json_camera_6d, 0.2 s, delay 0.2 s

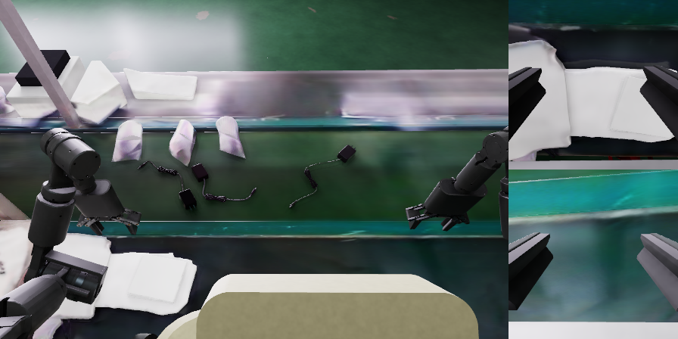R 469 153 881, 5 57 82, 100 4 -8, 72. L -367 167 879, 1 64 77, 100 -2 0, 78. Camera 895, -2 -62 -79
{"right": {"position": [0.469, 0.153, 0.881], "rotation": [0.078, -0.819, 0.568, 0.996, 0.038, -0.082], "gripper": 0.072}, "left": {"position": [-0.367, 0.167, 0.879], "rotation": [-0.021, -0.769, 0.639, 1.000, -0.025, 0.004], "gripper": 0.078}}

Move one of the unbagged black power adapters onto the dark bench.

{"right": {"position": [0.418, 0.081, 0.947], "rotation": [0.201, -0.925, 0.321, 0.974, 0.156, -0.162], "gripper": 0.072}, "left": {"position": [-0.367, 0.167, 0.879], "rotation": [-0.021, -0.769, 0.638, 1.000, -0.025, 0.003], "gripper": 0.078}}
